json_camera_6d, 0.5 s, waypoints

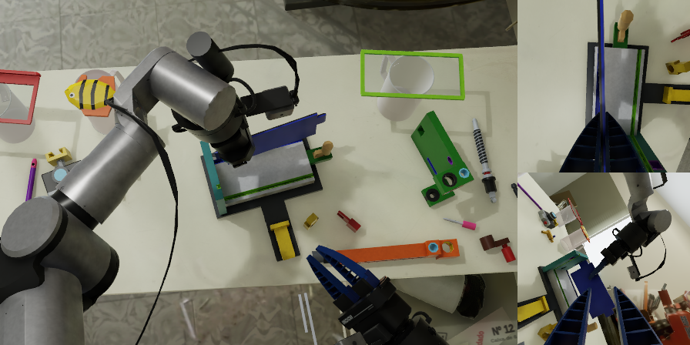R 95 129 953, -72 -68 13, 36 -53 -77, 29. L -21 -50 1072, 29 23 93, 34 88 -32, 5. Camera 1125, 0 -28 -96
{"right": {"position": [0.095, 0.129, 0.953], "rotation": [-0.594, 0.505, -0.626, 0.364, -0.526, -0.769], "gripper": 0.029}, "left": {"position": [-0.021, -0.050, 1.072], "rotation": [0.897, -0.405, -0.176, 0.337, 0.885, -0.323], "gripper": 0.005}}

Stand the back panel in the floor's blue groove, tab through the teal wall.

{"right": {"position": [0.095, 0.129, 0.953], "rotation": [-0.595, 0.504, -0.626, 0.363, -0.527, -0.769], "gripper": 0.030}, "left": {"position": [-0.025, -0.055, 1.082], "rotation": [0.931, -0.324, -0.171, 0.272, 0.924, -0.268], "gripper": 0.000}}
